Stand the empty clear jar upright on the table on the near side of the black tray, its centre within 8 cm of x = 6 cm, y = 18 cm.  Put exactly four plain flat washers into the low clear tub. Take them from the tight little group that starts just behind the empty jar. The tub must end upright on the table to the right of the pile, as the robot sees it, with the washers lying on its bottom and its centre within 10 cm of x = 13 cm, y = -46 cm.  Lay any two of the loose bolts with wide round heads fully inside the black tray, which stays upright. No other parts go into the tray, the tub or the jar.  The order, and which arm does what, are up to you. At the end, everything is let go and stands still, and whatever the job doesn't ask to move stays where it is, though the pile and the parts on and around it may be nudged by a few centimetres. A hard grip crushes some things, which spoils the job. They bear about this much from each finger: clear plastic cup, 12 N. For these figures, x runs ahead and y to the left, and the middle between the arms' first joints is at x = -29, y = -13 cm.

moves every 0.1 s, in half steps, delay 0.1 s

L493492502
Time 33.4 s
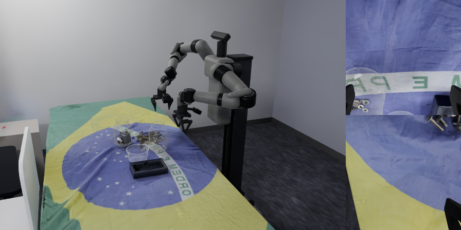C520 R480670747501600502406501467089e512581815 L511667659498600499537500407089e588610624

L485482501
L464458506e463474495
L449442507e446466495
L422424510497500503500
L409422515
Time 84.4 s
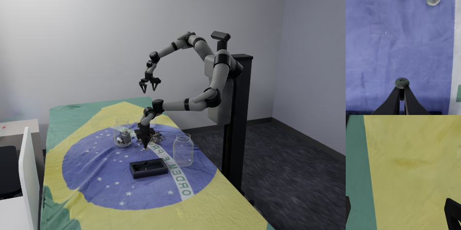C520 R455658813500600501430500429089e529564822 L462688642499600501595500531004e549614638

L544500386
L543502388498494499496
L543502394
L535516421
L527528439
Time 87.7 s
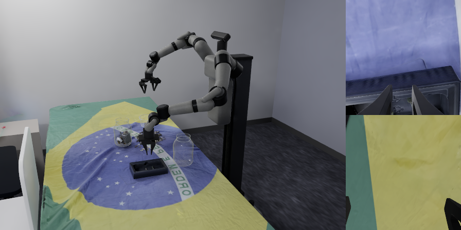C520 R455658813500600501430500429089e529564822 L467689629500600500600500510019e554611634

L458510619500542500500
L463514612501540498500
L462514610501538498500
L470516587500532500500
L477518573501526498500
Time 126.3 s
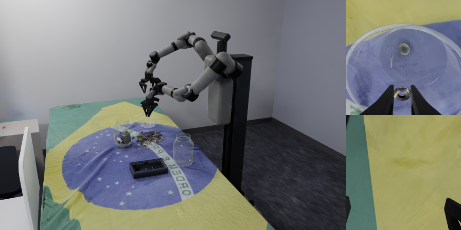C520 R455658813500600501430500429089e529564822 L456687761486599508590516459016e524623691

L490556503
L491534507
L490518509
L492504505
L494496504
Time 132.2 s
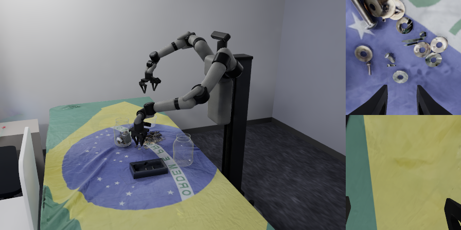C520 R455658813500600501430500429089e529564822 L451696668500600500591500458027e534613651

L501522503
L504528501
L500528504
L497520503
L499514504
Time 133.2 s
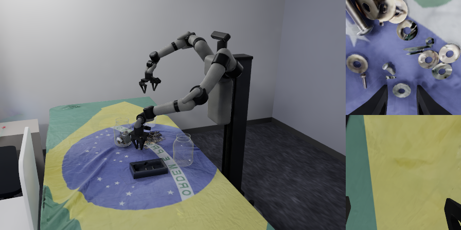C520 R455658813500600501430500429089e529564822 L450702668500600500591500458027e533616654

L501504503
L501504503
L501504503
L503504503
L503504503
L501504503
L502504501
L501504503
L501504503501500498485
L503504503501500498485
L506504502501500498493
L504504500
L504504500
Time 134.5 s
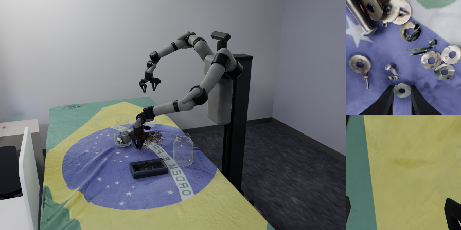C520 R455658813500600501430500429089e529564822 L450702669499600500591501458016e533616654

L504504501
L504504500500500500507
L504504500
L504504501
L504504501
L504504501
L504504501
L504504501
L504504501
L504504501
L504504501
L504504501
L504504501
L504504501
L502498501
L500494500
L500490500
L498484499
L495476496
L493468489
L496452494496500500500
L494434500
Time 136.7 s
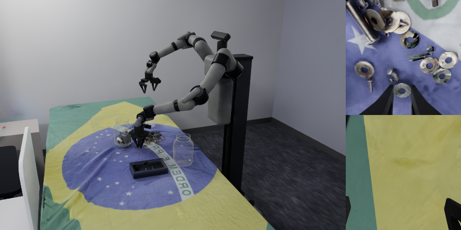C520 R455658813500600501430500429089e529564822 L451700671500600502590501457016e533615653

L491414518495502502500
L493402525494502504500
L497422554492504505500
L500448575489506507500
L507470596490508505500
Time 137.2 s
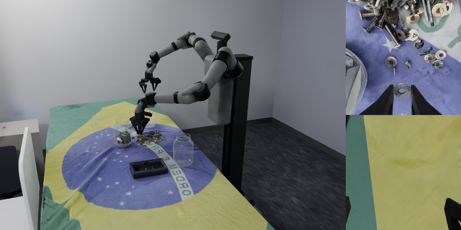C520 R455658813500600501430500429089e529564822 L451683681497600498589501454016e534609650

L502474610492510505500
L498470614493510506500
L497470612493508508500
L499472613491508507500
L500472615492508505500e461480565
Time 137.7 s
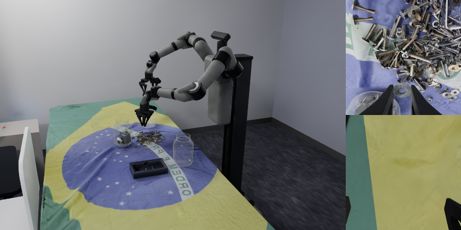C520 R455658813500600501430500429089e529564822 L454681709494599492585501447016e529610659

L499472617493508506500e458474572
L496470614493508508500
L498472614493508508500
L501474618493508508500
L503476612493508506500
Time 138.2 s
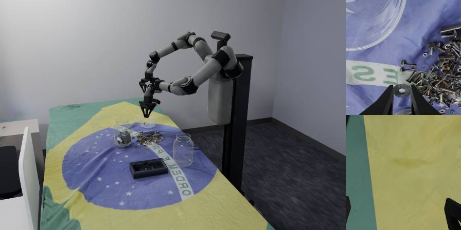C520 R455658813500600501430500429089e529564822 L455678738488598486580502440016e521608677

L507480607494508504500e482470594
L503490584494504504500e489470583
L495494566495504507500
L488518534
L490544509
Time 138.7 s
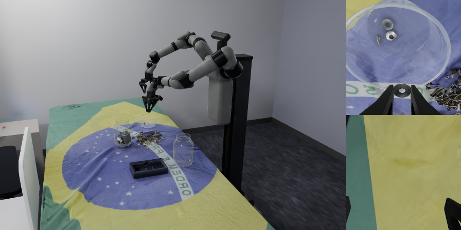C520 R455658813500600501430500429089e529564822 L457678759484597482577501436016e518605697

L488556491
L487554489
L489550496
L488546498
L490534498
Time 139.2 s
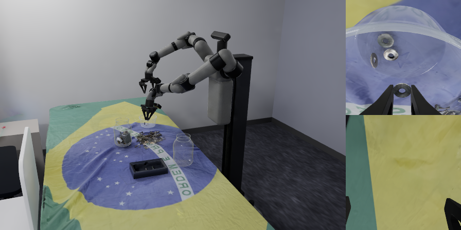C520 R455658813500600501430500429089e529564822 L454693756484597481577501437016e520610703

L494520500
L495502507e501510503
L495494507e501506498
L497494501
L499496497
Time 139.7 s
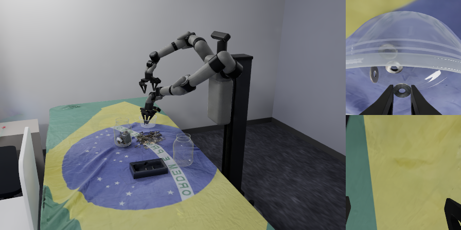C520 R455658813500600501430500429089e529564822 L453697757482597482577502436016e521613705

L499496497
L499496497
L500496496
hold
hold
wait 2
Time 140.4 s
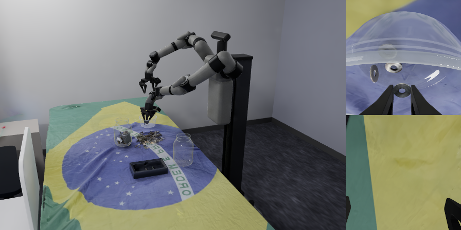C520 R455658813500600501430500429089e529564822 L453697757483597482577502436016e521613705

hold
L500502500501500498514
L500500500500500500508
hold
hold
hold
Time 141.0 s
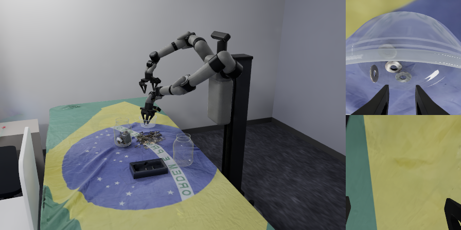C520 R455658813500600501430500429089e529564822 L453697757483597482577502436024e521613705

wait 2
L500502504508494496500
L504506508515486495500
L505510515526478493500
L508516520534472489500
L498512516529478498500
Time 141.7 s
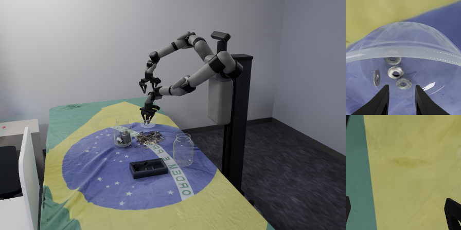C520 R455658813500600501430500429089e529564822 L454697759490599493584505445024e521614704

L493510514523488508500e512540474
L493508514517494511500e513538475
L489510507513494511500
L493508502506496507500
L497508497
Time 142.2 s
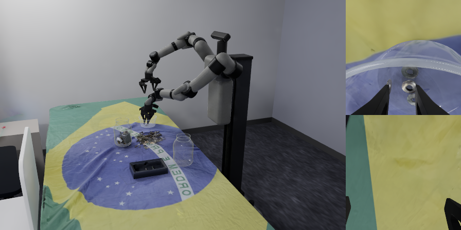C520 R455658813500600501430500429089e529564822 L453698763485599508587517454024e523621699

L498506495
L498506495
L498506495
L498506495
L500506496
L500506496
L500504496
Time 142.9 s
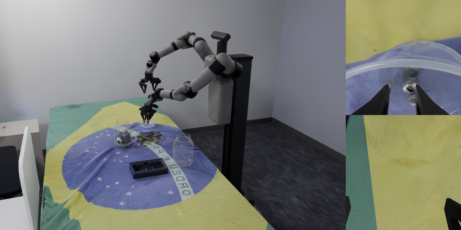C520 R455658813500600501430500429089e529564822 L452698763484598509587518455024e523621699

L501504496
L501504496
L501504496
L501504496
L501504496
L501504496
L501504496
L501504496
L497502497501500503500
L494502500502500505500
L496502500
hold
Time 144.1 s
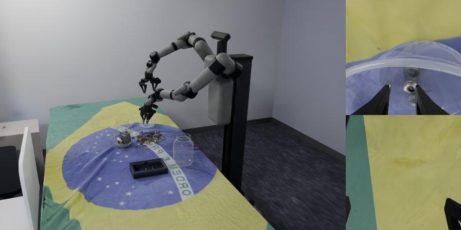C520 R455658813500600501430500429089e529564822 L451698763482598510587521455024e523621699

L500498500501500503500
L500494500
L500488500
L502482501
L500482504
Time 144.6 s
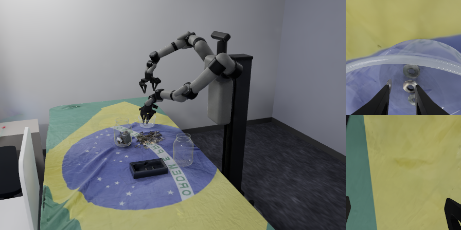C520 R455658813500600501430500429089e529564822 L451698762480598510587522456024e523622698

L500486506
L500486513
L499484515
L499484515
L499482515
L500488511
L499492508
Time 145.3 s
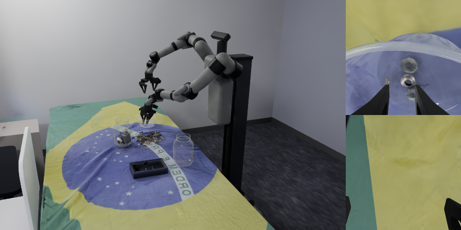C520 R455658813500600501430500429089e529564822 L451697761481598510587522456024e523622697

L500496504
L500496506
hold
L500498504e503508497
Le504508495
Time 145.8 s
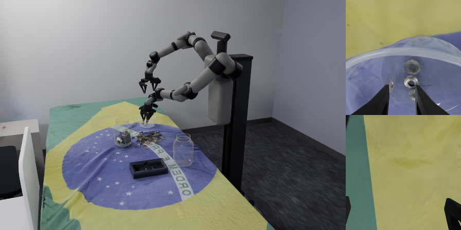C520 R455658813500600501430500429089e529564822 L451696762480598510587522456024e523622697

hold
hold
hold
L489500502503500503488
L475498504502500505488
L479500505500500504495
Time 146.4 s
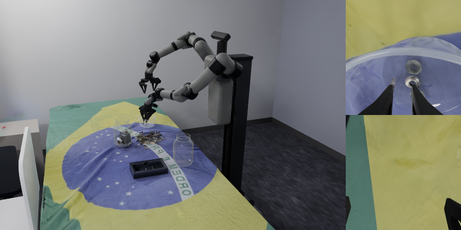C520 R455658813500600501430500429089e529564822 L450697762480597510587522456014e523622697

L491494512
L498500512
L496508505
L496510505
L497508503
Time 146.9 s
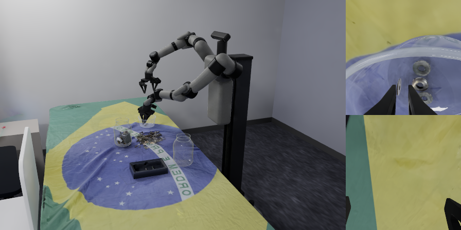C520 R455658813500600501430500429089e529564822 L449698762479597510587523457011e523622700

L497502508
L495498507
L495496507
L496496505
L497496503
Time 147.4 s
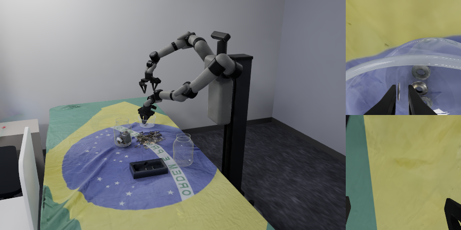C520 R455658813500600501430500429089e529564822 L448699763479597510587523457011e523622700

L497496503
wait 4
L505500498499500497500
L508500495498500493500
L514500492495500490500
L519502490493500485500
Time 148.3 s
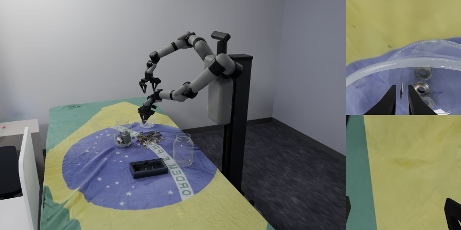C520 R455658813500600501430500429089e529564822 L449699763480597510587522456011e523622700

L516500491494500487500
L513498494495500490500
L508496496496500494500
L504496500
hold
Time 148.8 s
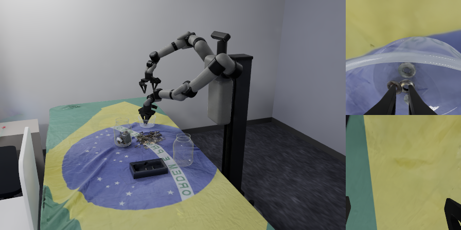C520 R455658813500600501430500429089e529564822 L451699762487599507588515455011e523621701

hold
hold
hold
hold
hold
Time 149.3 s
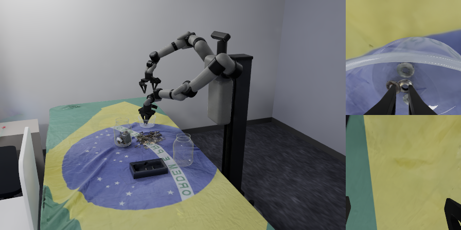C520 R455658813500600501430500429089e529564822 L452699762488599507588514455011e522620701

L501494498
L501486498
L501470496
L503464491
L506446485
L506430483
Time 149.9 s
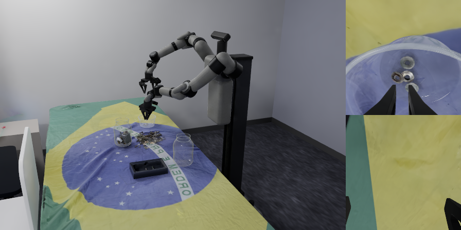C520 R455658813500600501430500429089e529564822 L453691763488599507588514455011e522619697

L506420483500498500528
L506418483500498500528
L504430482498498499538
L500440483497496501525
L500462487499496502519
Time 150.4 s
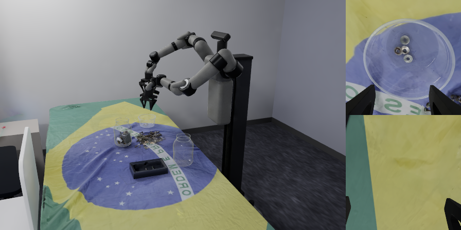C520 R455658813500600501430500429089e529564822 L456671761489599507588513454056e520614689

L498478489500498500508
L498494489e495478492
L497498490e496480494
L492498493
L492502493
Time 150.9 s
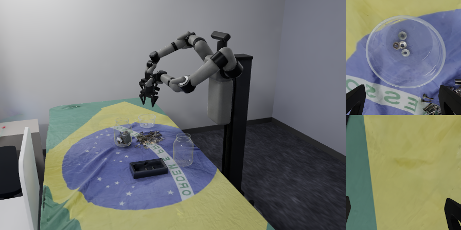C520 R455658813500600501430500429089e529564822 L457666761490599506588512454069e519610688

L494504493
L494504493
L496504494
hold
hold
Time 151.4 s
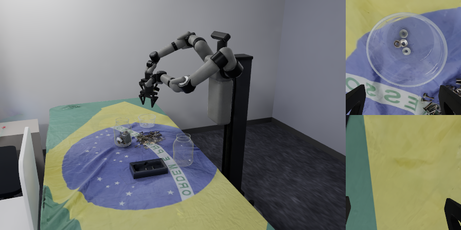C520 R455658813500600501430500429089e529564822 L456666760489599506588513455069e519610687

hold
hold
hold
hold
hold
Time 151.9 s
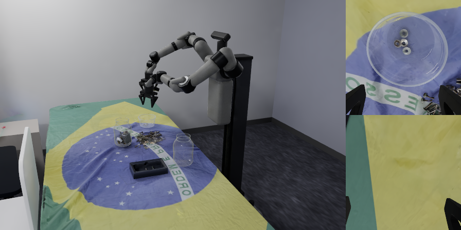C520 R455658813500600501430500429089e529564822 L456667760489599506588513455069e519610687

hold
hold
hold
hold
hold
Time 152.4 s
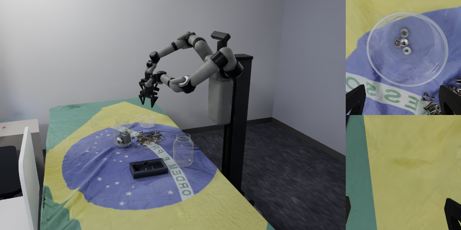C520 R455658813500600501430500429089e529564822 L456667760489599506588513455069e519610687

hold
